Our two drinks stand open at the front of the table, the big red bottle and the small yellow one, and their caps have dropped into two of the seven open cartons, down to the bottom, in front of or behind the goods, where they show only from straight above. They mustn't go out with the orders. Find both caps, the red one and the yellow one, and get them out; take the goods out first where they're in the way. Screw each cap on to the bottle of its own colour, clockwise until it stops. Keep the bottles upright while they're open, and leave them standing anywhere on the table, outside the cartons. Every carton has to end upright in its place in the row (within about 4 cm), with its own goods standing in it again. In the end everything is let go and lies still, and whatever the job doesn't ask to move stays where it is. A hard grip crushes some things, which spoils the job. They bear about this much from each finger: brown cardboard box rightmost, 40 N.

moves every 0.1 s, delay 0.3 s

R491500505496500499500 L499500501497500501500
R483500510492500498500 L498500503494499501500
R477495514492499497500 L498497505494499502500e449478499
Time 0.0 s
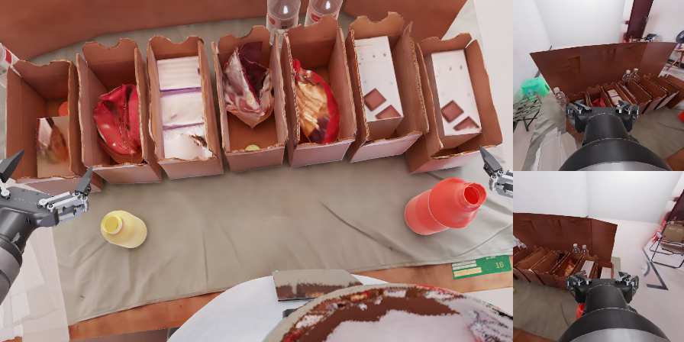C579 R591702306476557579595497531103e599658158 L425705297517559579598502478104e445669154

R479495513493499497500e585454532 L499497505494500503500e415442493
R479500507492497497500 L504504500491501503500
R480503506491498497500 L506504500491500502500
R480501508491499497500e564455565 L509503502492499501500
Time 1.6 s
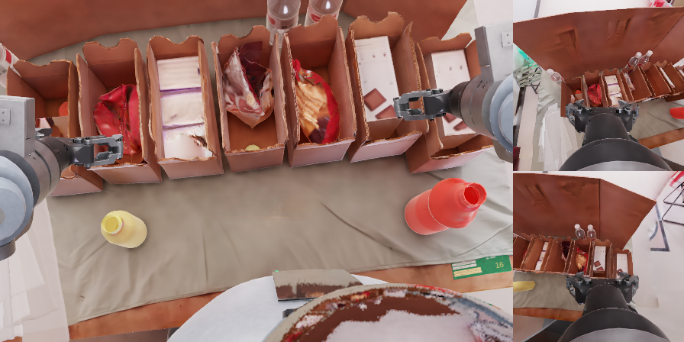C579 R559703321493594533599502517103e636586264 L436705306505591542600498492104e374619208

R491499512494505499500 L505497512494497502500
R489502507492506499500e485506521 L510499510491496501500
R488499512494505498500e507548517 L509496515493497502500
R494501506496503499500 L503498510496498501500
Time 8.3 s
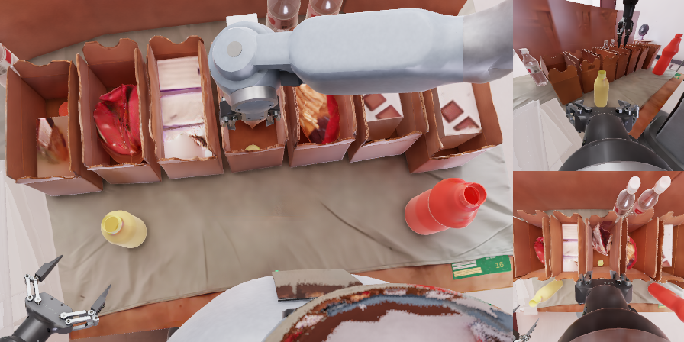C579 R496743317500600500599500511050e579634309 L422763259541554573587501451104e398640164

R502528498499501500500 L506504513
R501528498 L508505511
R502529499 L510506510e509514498
R501529498 L509506510e511514497
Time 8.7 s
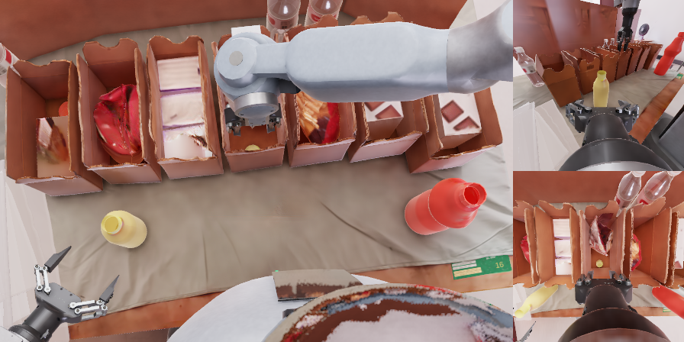C579 R497754317500600498599501511047e577640308 L424765264541554573587501451104e401645163

R501528498 L507505511
R501528499 L506504512
R501528499 L508506510
R502528499 L509507508
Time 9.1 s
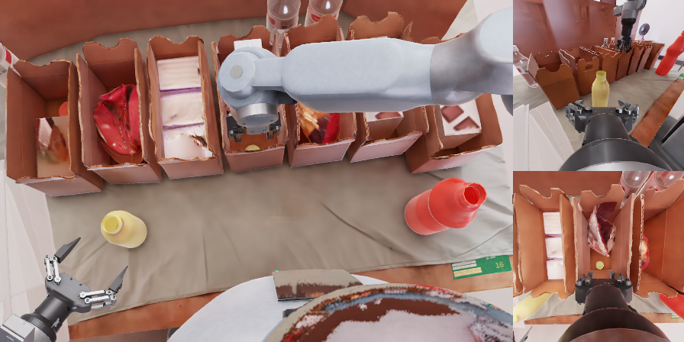C579 R497765316499600498599501510047e574645306 L428767268541554573587501451104e403650163

R502528499 L509507509
R503526500 L508507508
R502522501 L507505507e507510500
R502517501 L506505504e507508499
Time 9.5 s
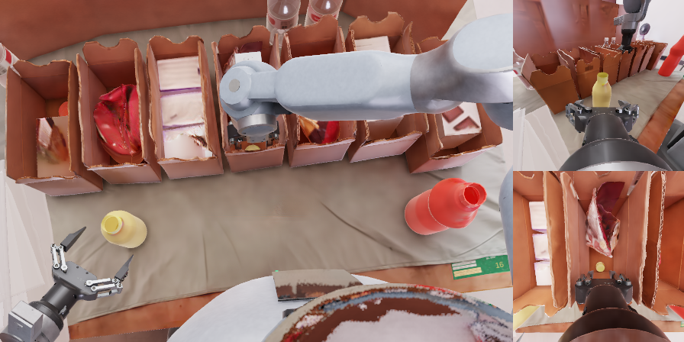C579 R497776315499600497599501510047e569648306 L430769272541554573587501451104e405654165

R501510501 L503502503
R502508501 L501502503
R500509500 L503503502
R501509500 L503503502
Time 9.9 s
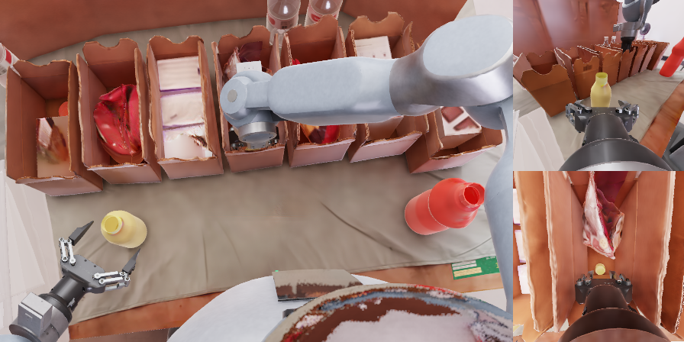C579 R497783315500600498599500510047e563648306 L432770275541554573587501451104e406657165

R501507501 L504503501
R501506501 L503503501
R500506500 L504503500
R500506500 L503503500
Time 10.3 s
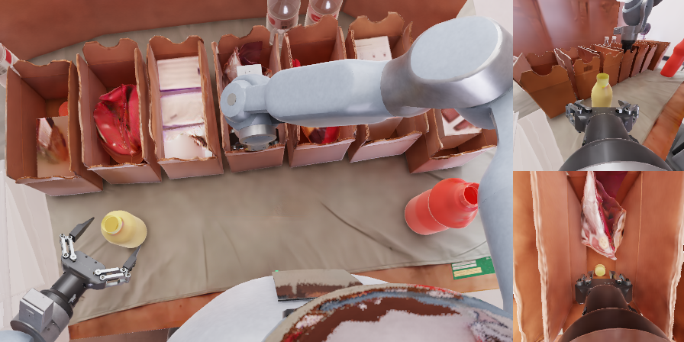C579 R497786315500600498599501510047e561648306 L432771276541554573587501451104e406658166

R500506500 L503503500
R501503500 L503503499
L503502498
L502502498
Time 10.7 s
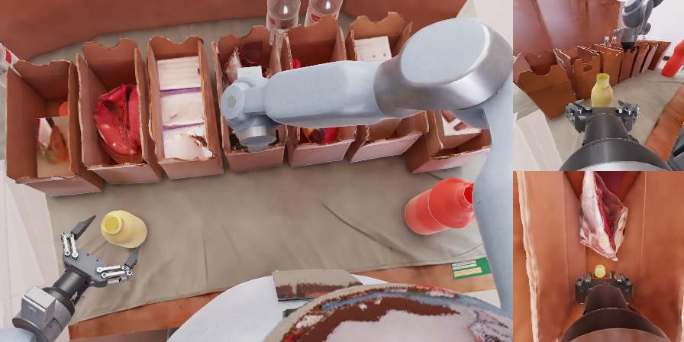C579 R497789315499600498599501510047e559648306 L433771277541554574587501451104e407658166

L502502498
L502501498
hold
hold
hold
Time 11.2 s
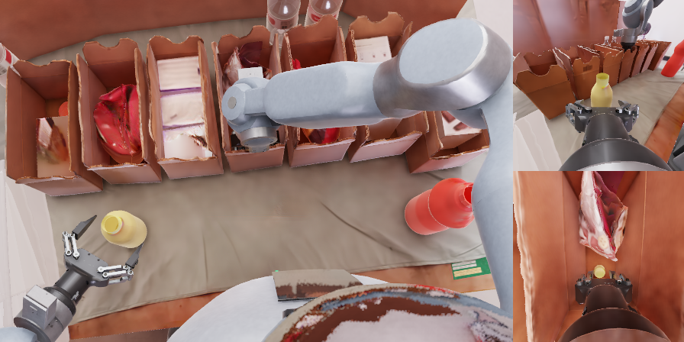C579 R497789315500600498599501510047e559648306 L433771277541554573587501451104e407659166

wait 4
R500500500500500500473 L500500500500500500460
R500500500500500500473 L500500500500500500460
R500500500500500500480 L500500500500500500460
R500500500500500500486 L500500500500500500471
R500500500500500500486 L500500500500500500482
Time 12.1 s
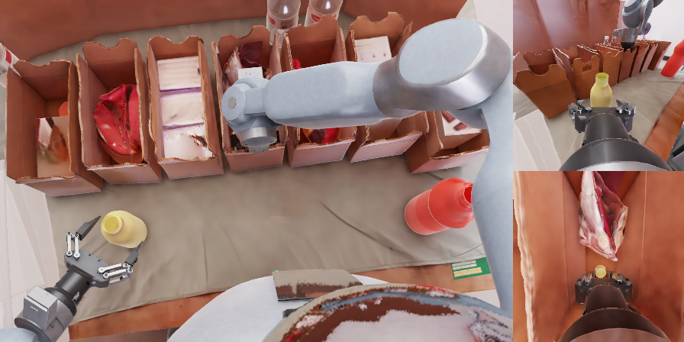C579 R497789315500600498599501510034e559648306 L434771277541554573587500451075e407659166

R500500500500500500486 L500500500500500500484
L500500500500500500484
L500500500500500500484
R500485500 L501494500
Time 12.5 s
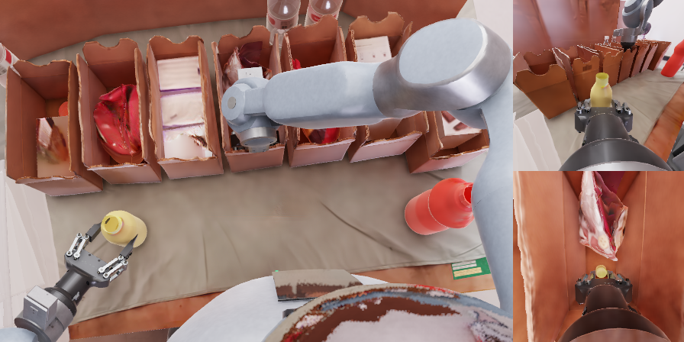C579 R497789315500600498599501510034e560647306 L433771277541554573587501451062e407658166

R500470501 L502488500
R498465502e524491503 L501484502
R498465500e527497500 L506485508502501500490
R497465496 L513490508502503500490
R496466498 L516493506502504500490
R498465501e518492501 L519495506502504500490
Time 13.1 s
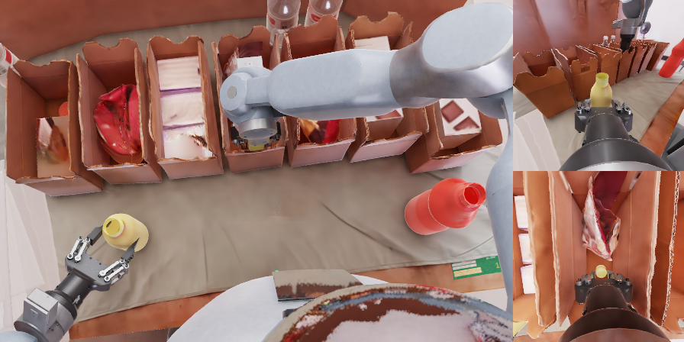C579 R498777316501600498600500510034e565643308 L435769276541556572587500451062e406656165

R499464500e520495499 L520495506502504500490
R497466498 L520495507501504499490
R496466499 L520496506501504499490
R498464501 L522495506502504499490
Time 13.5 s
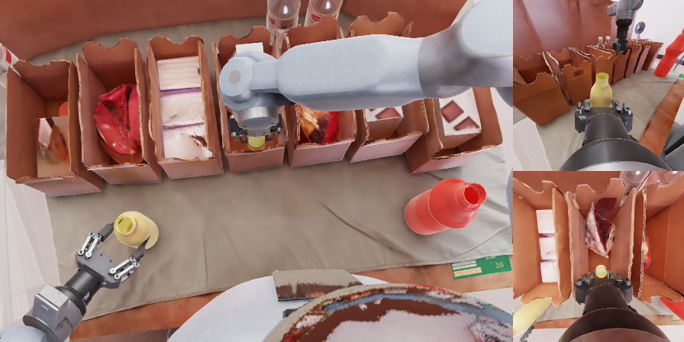C579 R498763317501600498600500510034e572639309 L442768276545555570584501445062e406657165

R498465502e514494499 L521495506502504499490
R500465499500498500490e516496498 L523496506501505500490
R501465495 L526496507501505500490
R500476496 L520494506502503499490e506508500
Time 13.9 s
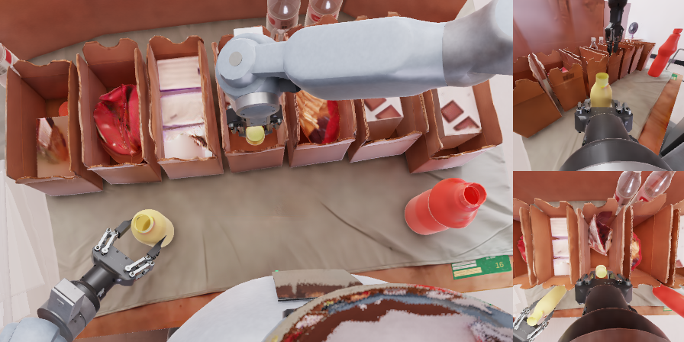C579 R497749317501600498600500510034e577634309 L450768277549555567581500441062e406658166

R505487493501492501490 L520494507502503499490e507509500
R511493484501486500490 L524496506501505499490
R514494480501483500490 L530494508502506499490
R513496478500483500490 L532495506501506499490
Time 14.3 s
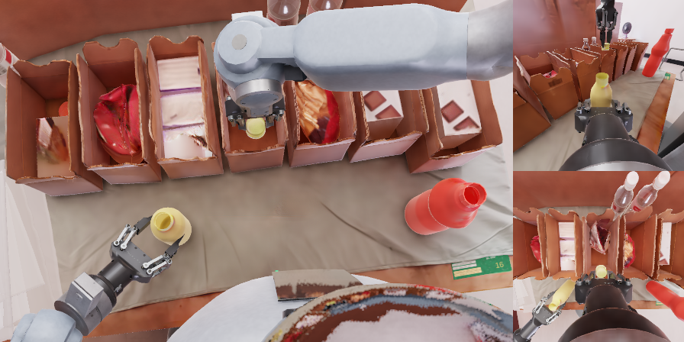C579 R499740315500600498599500515034e582631309 L458768278553556564577500436062e408661168

R515498477500483500490 L532495506501506499490
R514498478500483500490 L531494507502506499490
R515498477500484500490e507483500 L531495507502506499490
R515498478501484500490e505479501 L532495506501506499490
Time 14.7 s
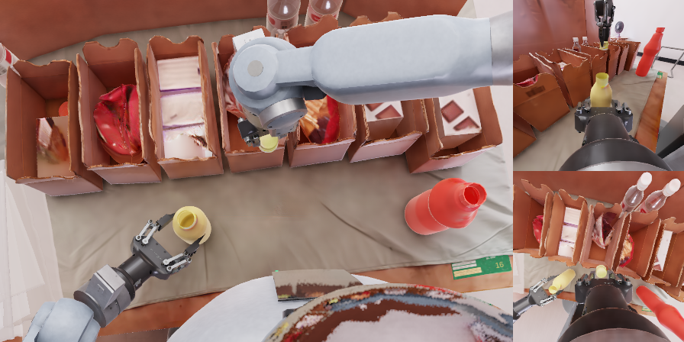C579 R504738308501600499592499538034e586627309 L470768279558556559571500430062e409665170

R517498479501483500490 L532495506501506499490
R517499479500483500490 L532494506501506499490e510514506
R518500480500483500490e503479500 L531495506501506499490e511515506
R518501480500483500490e499474501 L531494507502506498490
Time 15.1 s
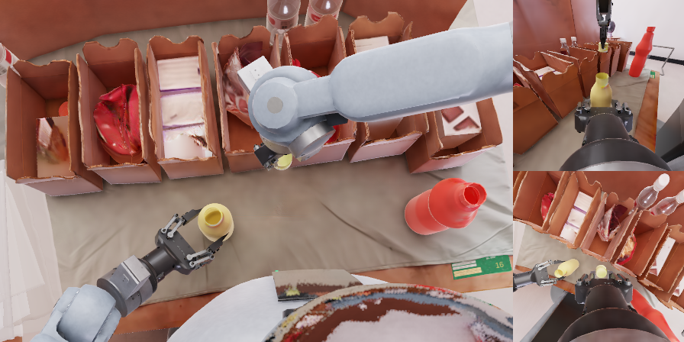C579 R511738300501600501581499559034e589621308 L482768280563556554565500424062e411669173

R520500482501483499490 L531494507502506499490
R520501480500483499490 L531496506501506499490
R520502481500483500490e501479499 L532495505501506499490
R520502482500483500490e496474500 L531495506501506499490
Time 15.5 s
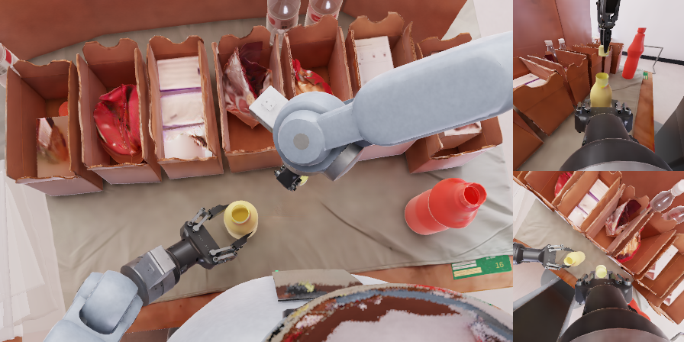C579 R518738294501600502564498576034e591614308 L494768282567556549558501419062e414675176

R522501483501483500490 L531496505501506499490
R521502481500483500490 L531496506501506499490
R513501486499471499490e483474503 L530496505501506499490
R505499494499459498490e463463507 L531496505501506499490
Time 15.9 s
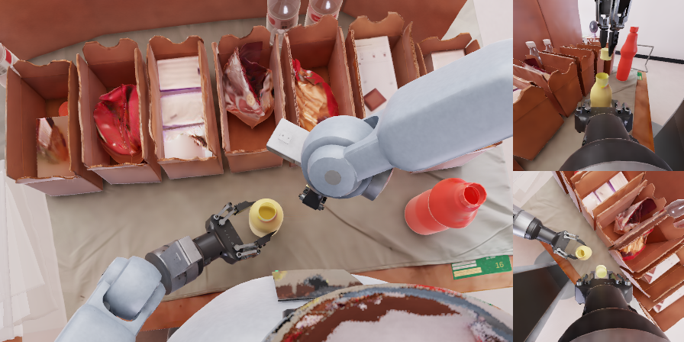C579 R526740288500600504544496590034e590606308 L506768283571555543551501414062e417680180

R504498502500455497490 L531496505501506499490
R504500500500456497490 L531496505501506498490
R503500501500475498490e464474501 L519496505501503499490e512509506
R501499500500479499490e465476499 L518494504501503499490e512508505
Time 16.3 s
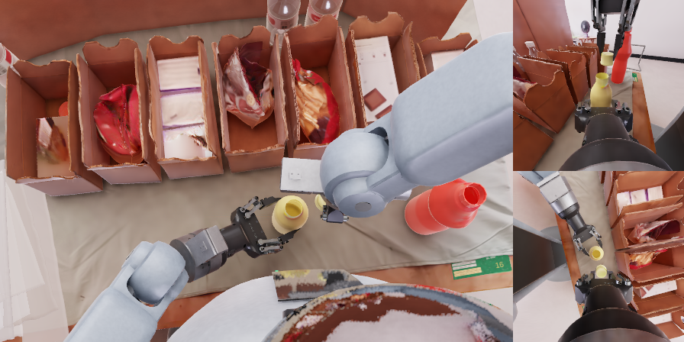C579 R529740284499600502492498600034e582597308 L518768284575555536543501410062e421685185

R503499502500472499490 L520493505501503498490
R504500500500473498490 L521493507501503498490
R504500500500485498490 L515493505501502498490
R502500500500480499490e497498499 L511496504501502498490
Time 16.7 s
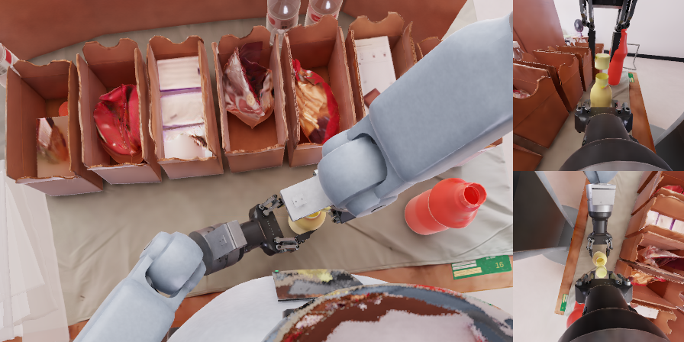C579 R528740284499600502451498587034e570589308 L524769284576556532539500408062e424688188

R502500501500472499490e498498499 L510499504
R502500499499475499490 L510501503501502499490
R502500500500486499490 L507500503
R502499502501487499490e508503501 L504499504
